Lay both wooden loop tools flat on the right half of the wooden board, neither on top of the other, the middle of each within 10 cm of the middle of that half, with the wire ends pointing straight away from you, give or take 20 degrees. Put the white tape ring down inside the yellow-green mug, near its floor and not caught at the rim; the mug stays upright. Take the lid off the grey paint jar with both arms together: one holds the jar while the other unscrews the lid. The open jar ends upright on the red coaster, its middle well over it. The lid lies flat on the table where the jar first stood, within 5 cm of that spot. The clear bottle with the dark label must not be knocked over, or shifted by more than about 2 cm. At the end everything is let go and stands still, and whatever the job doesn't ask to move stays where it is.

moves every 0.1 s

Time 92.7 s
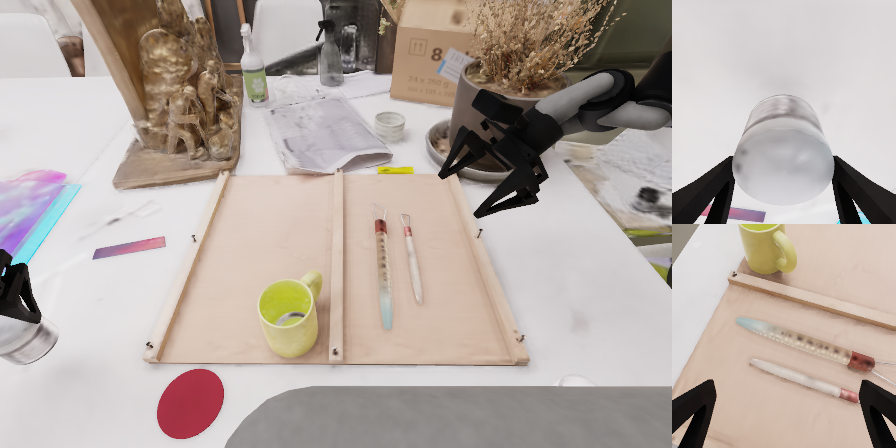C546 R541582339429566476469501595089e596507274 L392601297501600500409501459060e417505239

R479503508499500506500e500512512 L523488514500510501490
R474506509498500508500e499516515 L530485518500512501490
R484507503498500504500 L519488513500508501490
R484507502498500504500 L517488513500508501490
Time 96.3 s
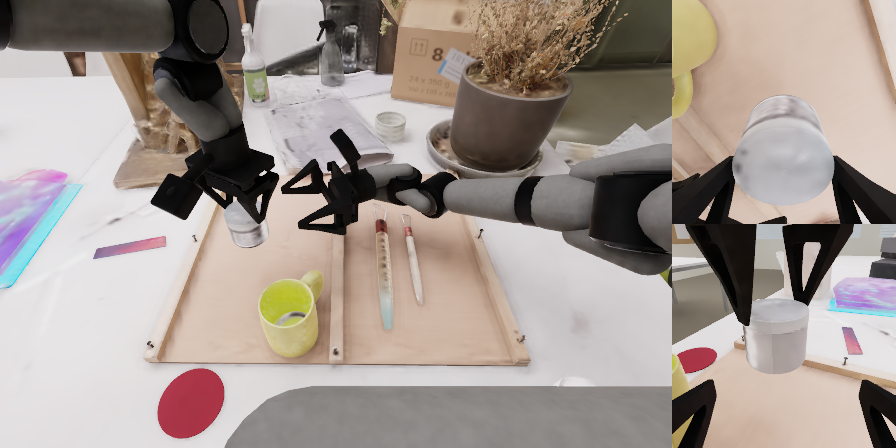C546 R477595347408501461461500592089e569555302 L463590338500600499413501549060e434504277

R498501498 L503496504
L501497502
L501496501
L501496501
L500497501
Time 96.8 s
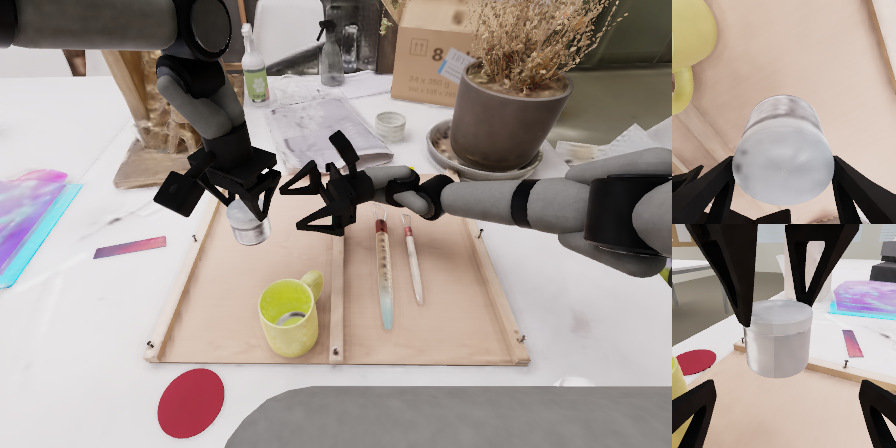C546 R477595347408500461461500592089e568556302 L463589338500600499413501549060e435504278

L500497501
L500497501
L500498500
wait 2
R493499495500498499500
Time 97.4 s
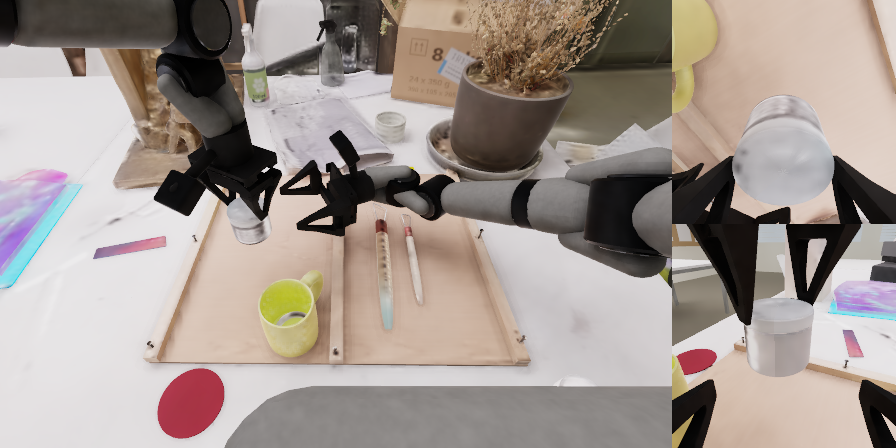C546 R477595347408500461461500592089e568556302 L463589339500600499413501550060e435504278

R485499490500496499500
R478500486500494499500
R478500486499495499500
R482501487499496499500
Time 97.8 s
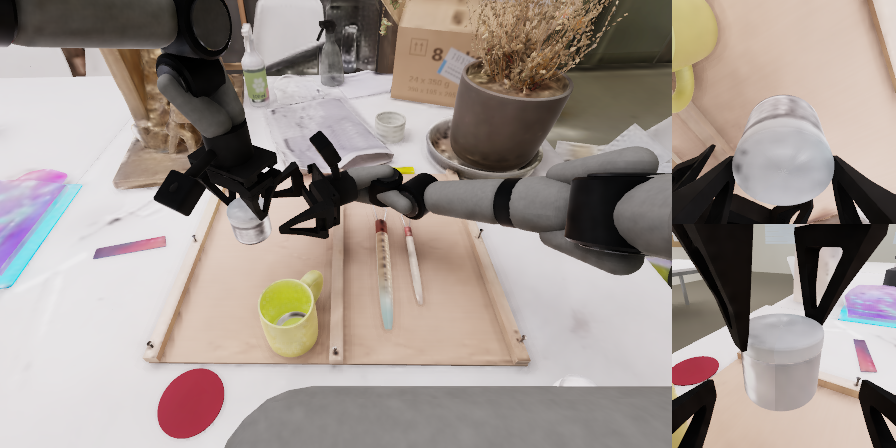C546 R470593343410499456456499590089e564556303 L463589339500600499413501550060e435504278

R488503490500497498500
R490504491500497498500
R491505492
R492505492
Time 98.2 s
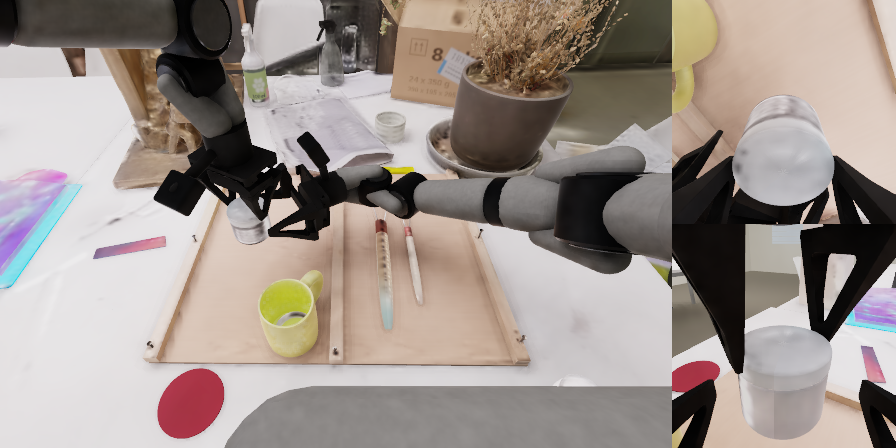C546 R466593341412499453453499588089e562556303 L463589339500600499413501550060e435504278

R494506492499498498500
R494506492499498498500
R494506492
R495506492
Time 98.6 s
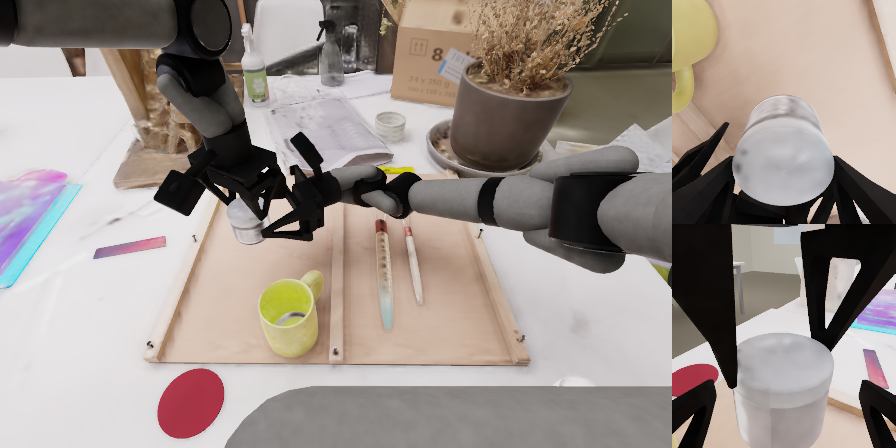C546 R463592340412499452452498588089e560556303 L463589339500600499413501550060e435504278

R495507492499498498500
R496507493
R497505494
R500506495
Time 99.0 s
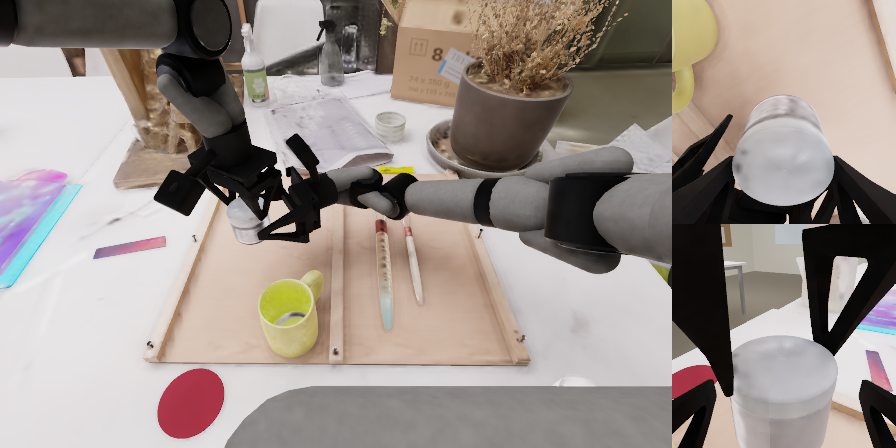C546 R462593339413499451451499587089e560556303 L463589339500600499413501550060e435504278

R500506496
R500506496
R501506496
R500505496
R500502498
hold
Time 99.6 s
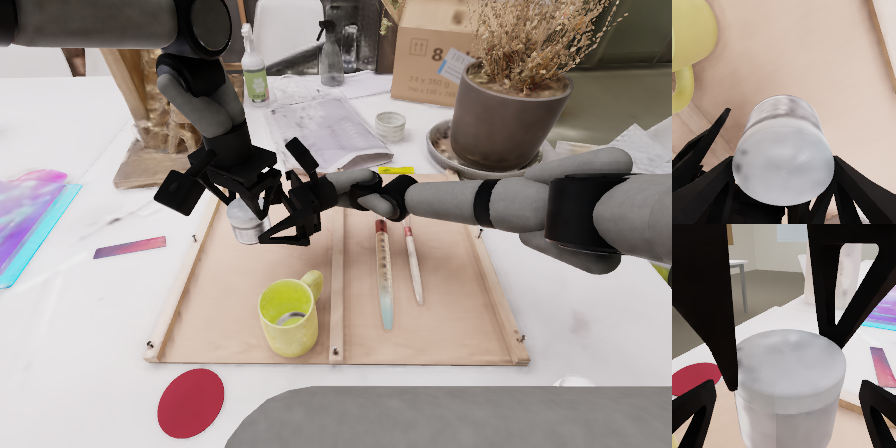C546 R462594338413500451451500587089e560556303 L463589339500600499413501550060e435504278

R500500499500500500460
R500500499500500500460
R500500499500500500460
R500499500500500500460
